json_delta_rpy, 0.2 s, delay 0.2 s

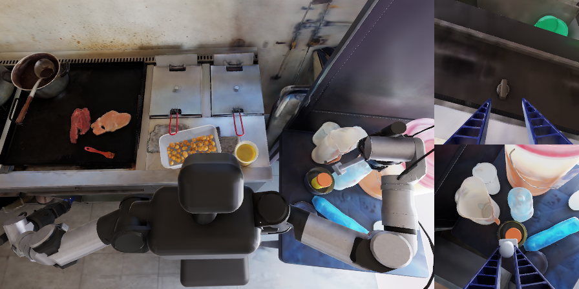R 210 -619 431, 23 -38 -89, -90 -43 -5, 18. L 121 688 128, 53 -7 -85, -21 95 -21, 45. Camera -39 -37 1279, 35 -1 -94, -3 -100 0

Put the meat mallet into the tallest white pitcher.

{"right": {"position": {"x": 16.8, "y": -6.5, "z": 5.1}, "rotation": {"roll": -0.8, "pitch": 0.0, "yaw": 1.4}, "grip": 0.05}}
